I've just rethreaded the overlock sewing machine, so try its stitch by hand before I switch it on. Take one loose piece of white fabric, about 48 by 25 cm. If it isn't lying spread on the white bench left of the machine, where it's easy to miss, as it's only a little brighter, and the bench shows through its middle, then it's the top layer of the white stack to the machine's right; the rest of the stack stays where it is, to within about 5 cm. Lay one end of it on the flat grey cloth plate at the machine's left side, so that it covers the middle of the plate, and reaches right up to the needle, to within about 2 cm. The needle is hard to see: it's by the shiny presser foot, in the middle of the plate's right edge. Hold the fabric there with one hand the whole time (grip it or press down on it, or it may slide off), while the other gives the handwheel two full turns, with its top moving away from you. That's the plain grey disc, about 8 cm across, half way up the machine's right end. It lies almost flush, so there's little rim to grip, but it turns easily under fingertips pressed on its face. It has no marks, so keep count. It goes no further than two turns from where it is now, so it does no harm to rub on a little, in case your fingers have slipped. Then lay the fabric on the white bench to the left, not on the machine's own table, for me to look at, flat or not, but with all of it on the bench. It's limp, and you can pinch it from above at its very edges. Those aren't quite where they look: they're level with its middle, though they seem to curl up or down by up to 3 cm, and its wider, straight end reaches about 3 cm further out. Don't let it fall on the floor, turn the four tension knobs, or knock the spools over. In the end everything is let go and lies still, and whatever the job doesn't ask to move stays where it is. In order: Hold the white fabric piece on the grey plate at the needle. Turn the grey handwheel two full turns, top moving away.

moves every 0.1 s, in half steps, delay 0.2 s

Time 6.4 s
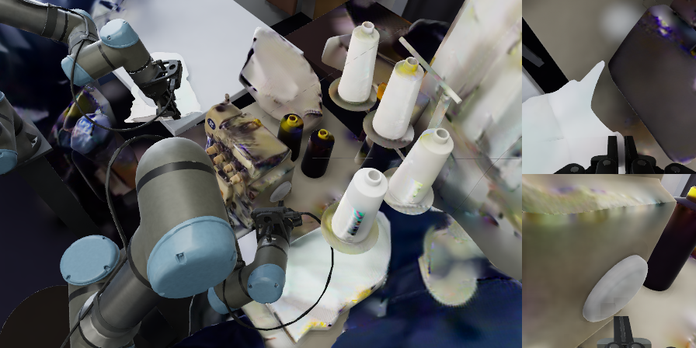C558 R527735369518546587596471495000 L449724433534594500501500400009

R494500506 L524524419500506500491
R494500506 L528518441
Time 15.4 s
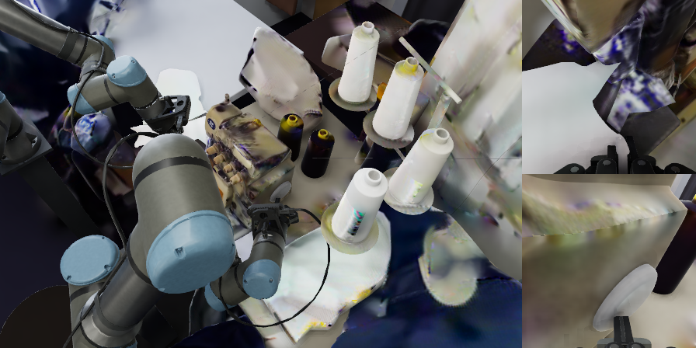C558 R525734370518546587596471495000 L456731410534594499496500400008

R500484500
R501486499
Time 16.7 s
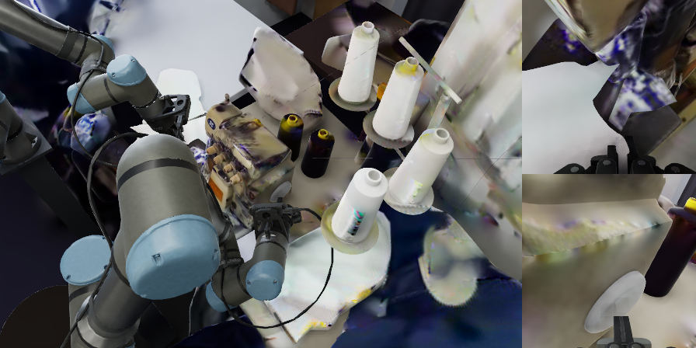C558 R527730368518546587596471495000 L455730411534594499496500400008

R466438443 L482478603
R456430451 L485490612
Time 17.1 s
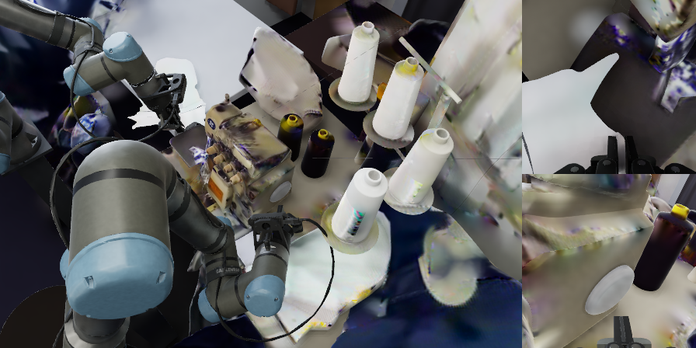C558 R524723359518546587596471495000 L452725427534594499496500400008

R467412456487524513540 L499522620500504500491
R470412456489522514540 L502530623
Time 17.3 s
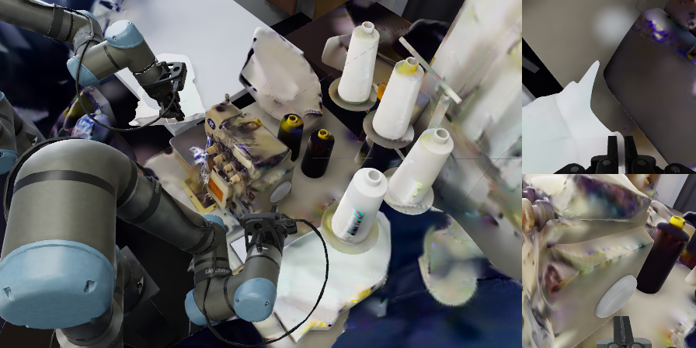C558 R520715355520547586596473493007 L451726437534594499496500400008

R476422462490518513540 L504538623500506500491
R480430466492516508540 L500544622500506503491
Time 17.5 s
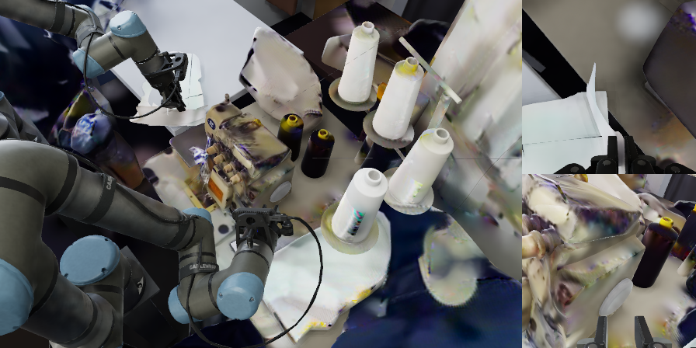C558 R517707351524552582596477487032 L451727449534594498495500400008

R487450476494512506537 L500548619499506501491
R491464483496510504525 L506542622500506500491
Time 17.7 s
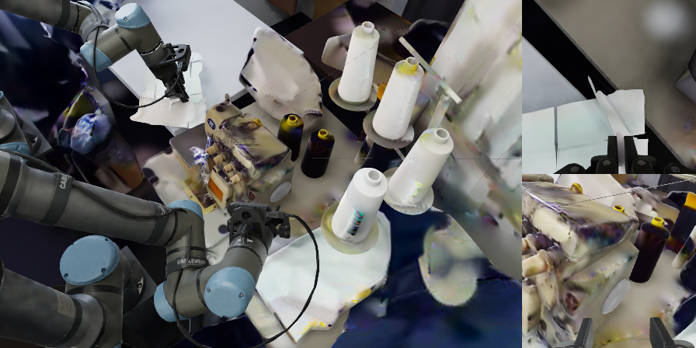C558 R515700347526555579596480482056 L451731460534594498493500400008

R496484493497504503512 L507544615
R497494497 L509546607
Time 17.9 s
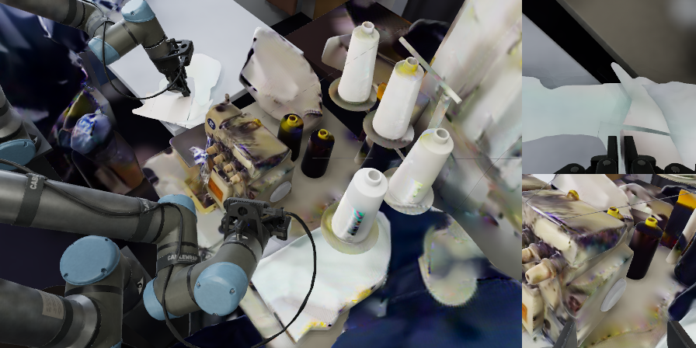C558 R514695345528557577596481479081 L452735471534594497491500400008

L510550600
L510552600500502500491
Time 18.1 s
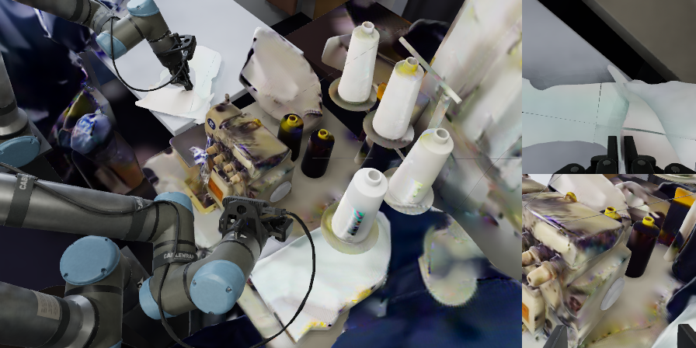C558 R513694344529558576596482477087 L452739482534594497490500401008

L507546583
L507538569
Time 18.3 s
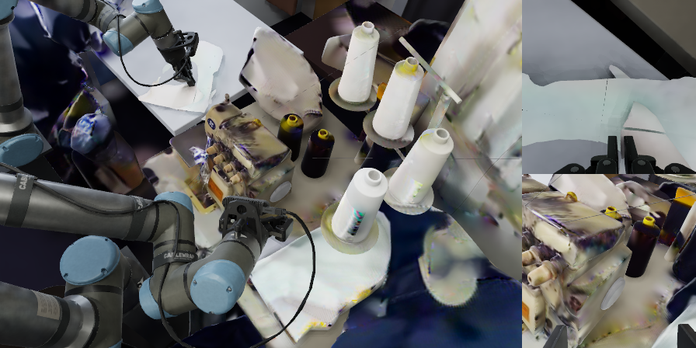C558 R513694344529558576596482478087 L453744491534594496490500401008

L504526547
L504518535
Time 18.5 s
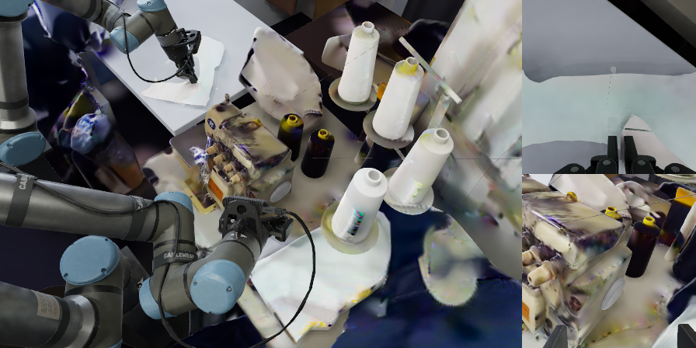C558 R513694344529558576596482478087 L454748498534594496489500401008

L503508517
L503504508
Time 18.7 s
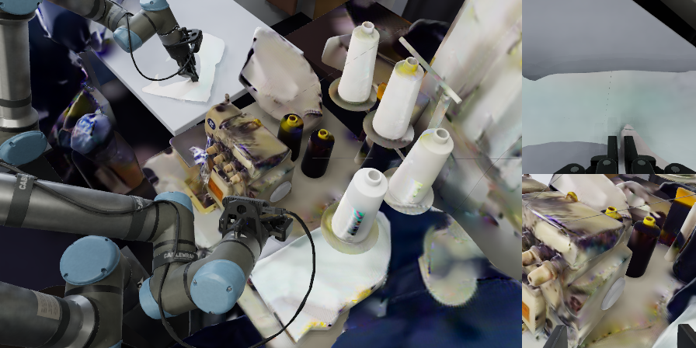C558 R513694344529558576596482478087 L454750502533594496489500401008

hold
hold
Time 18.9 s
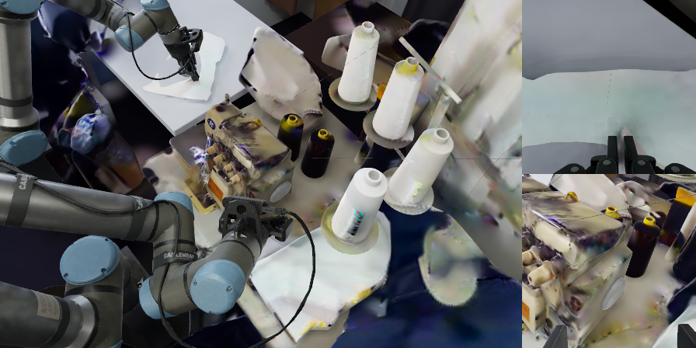C558 R513694344529558576596482478087 L454751504534594496489500401008

L499500513
L497500525
L494500542
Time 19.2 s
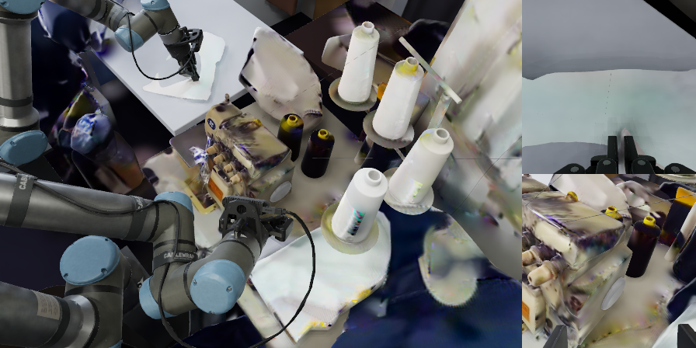C558 R513694344529558576596482478087 L454751504534594496489500401008

L494502551
L494502545
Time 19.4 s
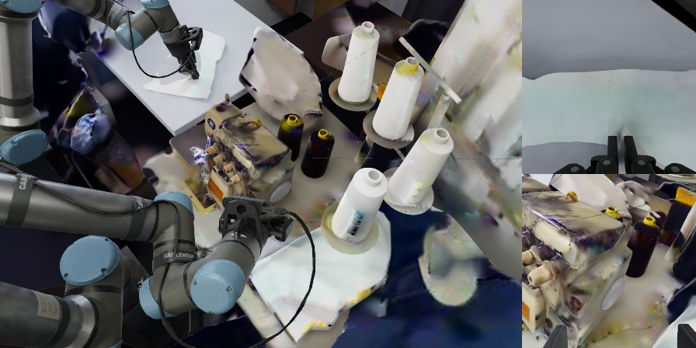C558 R513694344529558576596482478087 L454750507534594496489500401008

L496502533
L497500514
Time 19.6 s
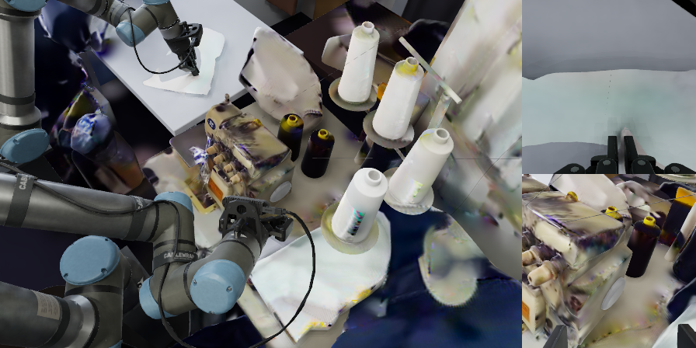C558 R513694344529558576596482478087 L453751511534594496489500401008

L500500506
hold
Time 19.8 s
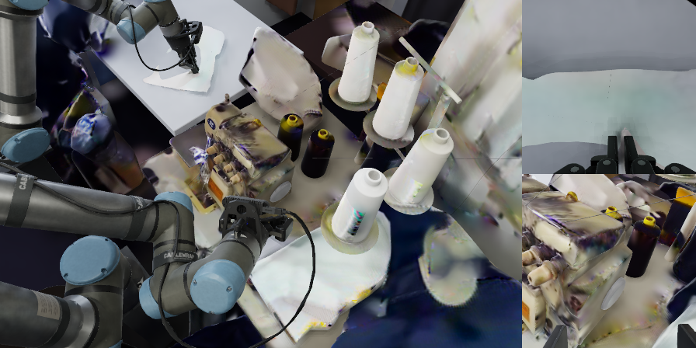C558 R513694344529558576596482478087 L453751514534594496489500401008

hold
L500500500500502500540
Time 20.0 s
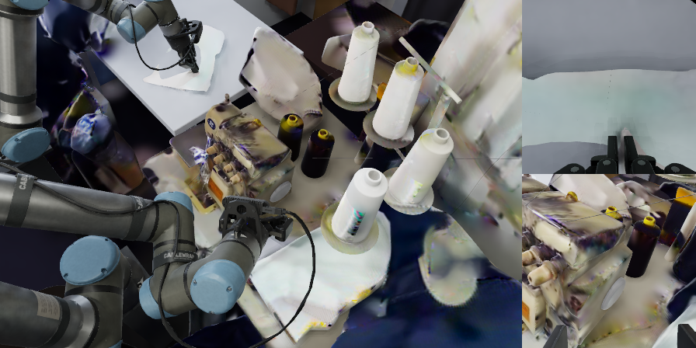C558 R513694344529558576596482478087 L453751514534594496489500401008

L500500500500502500540
L500496500500502500540
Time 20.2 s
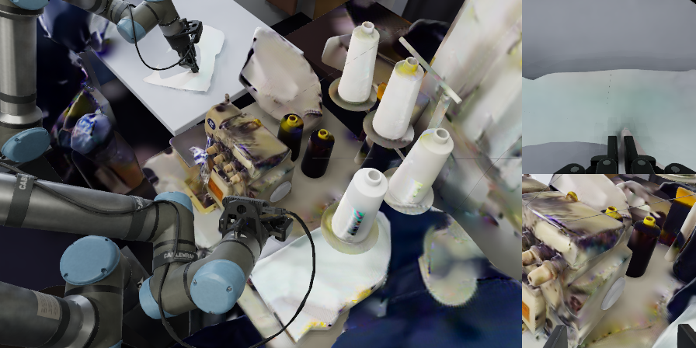C558 R513694344529558576596482478087 L453751514534594496489500401008

L500494500500500500530
L500476500500500500517
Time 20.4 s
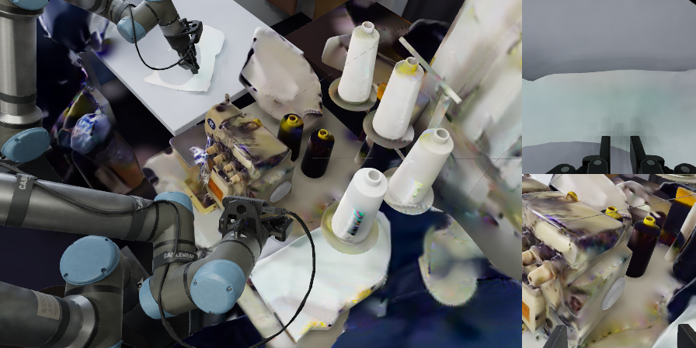C558 R513694344529558576596482478087 L453750514534594496488500401026

L500460500
L497434500
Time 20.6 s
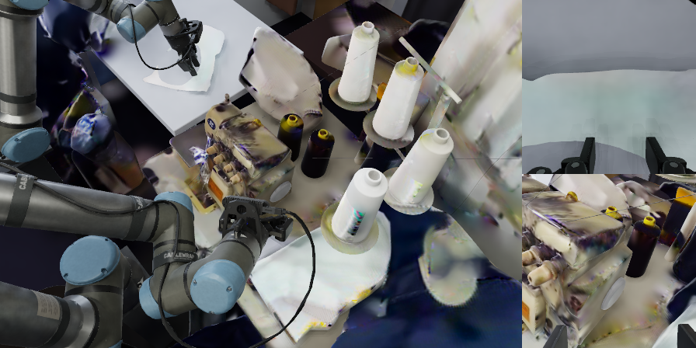C558 R513694344529558576596482478087 L453750514533594496488500401047

L496422499
L492402494501500499520
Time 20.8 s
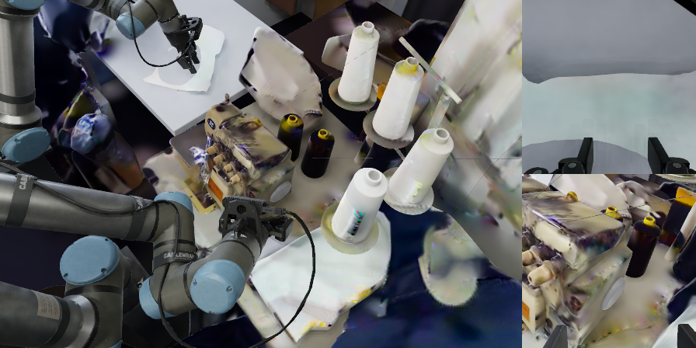C558 R513694344529558576596482478087 L453746514533594496488500401049

L489398489500500500520
L486404489500500500532
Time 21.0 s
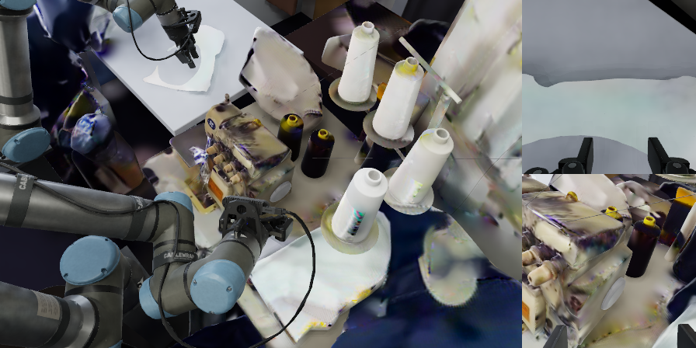C558 R513694344529558576596482478087 L453739514533594496488500401049

L486416489500500500519
L489440492501500499518
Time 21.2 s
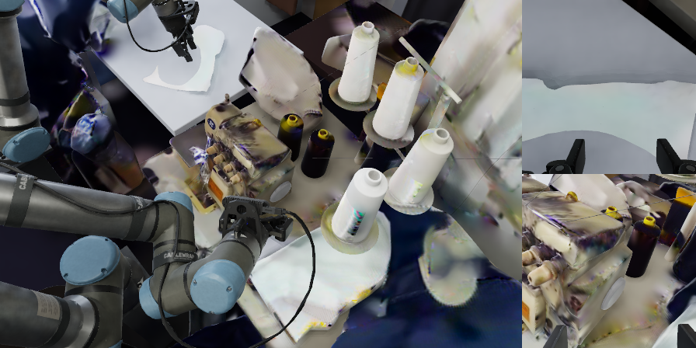C558 R513694344529558576596482478087 L451729513533594496488500401066

L493454493501500499507
L496478499500500500505
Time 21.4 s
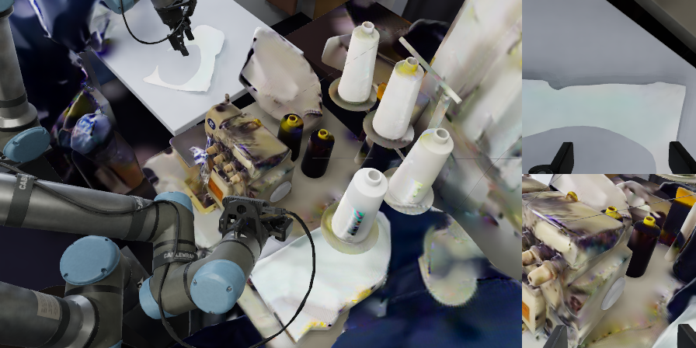C558 R513694344529558576596482478087 L450722512533594496489499401081

L497488500
hold
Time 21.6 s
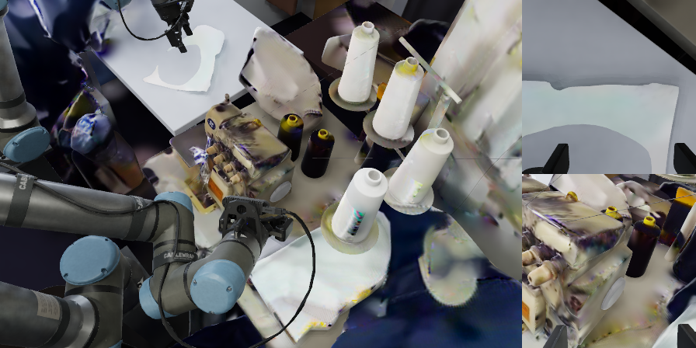C558 R513694344529558576596482478087 L450719511534594496489500401087

hold
hold
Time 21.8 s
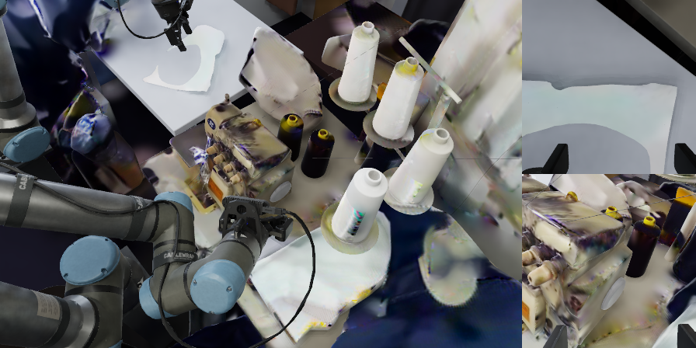C558 R513694344529558576596482478087 L449718511534594496489499401087

hold
hold
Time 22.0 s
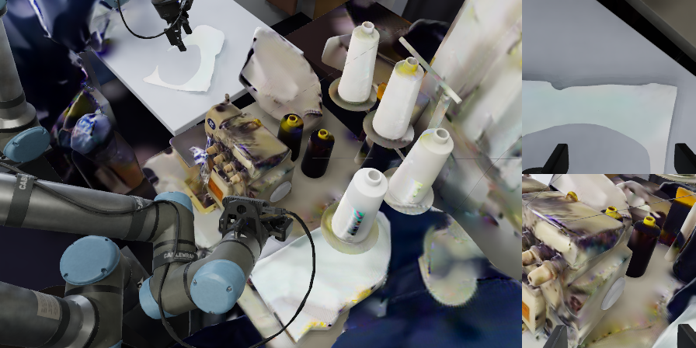C558 R513694344529558576596482478087 L449718511534594496489499401087

hold
hold
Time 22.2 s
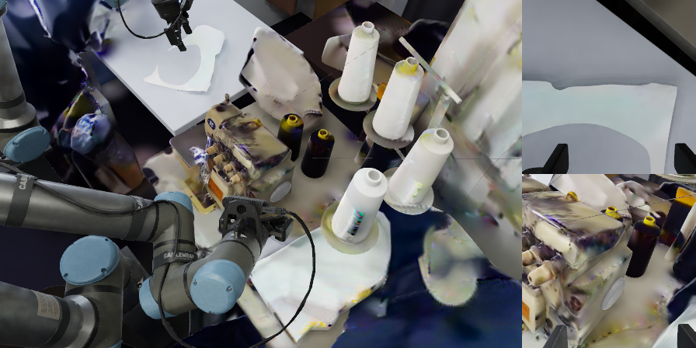C558 R513694344529558576596482478087 L449718511534594496489500401087

hold
hold
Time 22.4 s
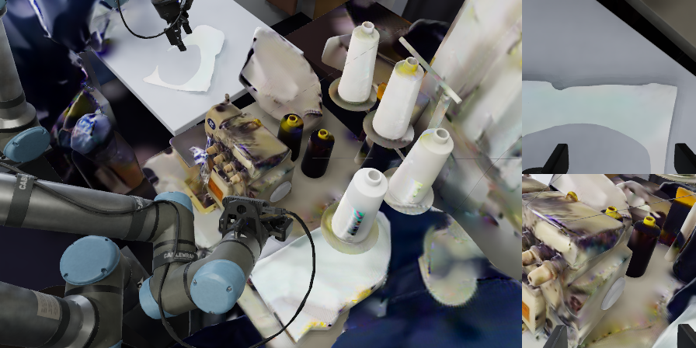C558 R513694344529558576596482478087 L449718511534594496489500401087

hold
hold
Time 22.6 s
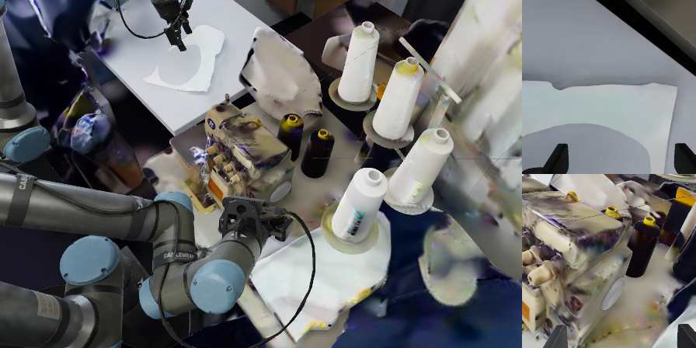C558 R513694344529558576596482478087 L449718511534594496489500401087

hold
hold
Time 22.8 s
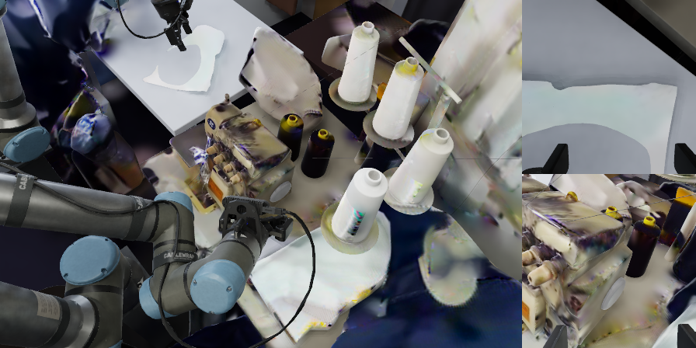C558 R513694344529558576596482478087 L449718511534594496489500401087

done
